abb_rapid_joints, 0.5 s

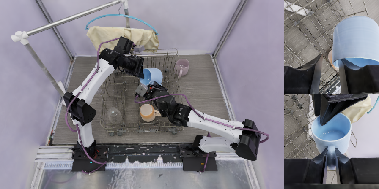R joints 59 66 48 6 36 -44, 282 -60 285, 91 38 -17, 37 -52 77, 16. L joints -32 111 120 -62 20 -10, 359 11 266, 30 -58 -76, -53 -76 37, 36. Camera -161 -8 953, 50 1 -87, -1 -100 -2
T_ROB_R: MoveAbsJ [59.5,66.2,48.3,5.8,36.4,-44.4], vmax, fine, tool0;
T_ROB_R: g_MoveTo 16.3;
T_ROB_L: MoveAbsJ [-32.1,110.8,119.8,-62.0,19.8,-10.4], vmax, fine, tool0;
T_ROB_L: g_MoveTo 35.9;

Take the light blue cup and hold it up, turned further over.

T_ROB_R: MoveAbsJ [59.5,66.2,48.3,5.9,36.4,-44.4], vmax, fine, tool0;
T_ROB_R: g_MoveTo 0.0;
T_ROB_L: MoveAbsJ [-32.1,110.7,119.6,-61.6,20.1,-10.5], vmax, fine, tool0;
T_ROB_L: g_MoveTo 30.2;
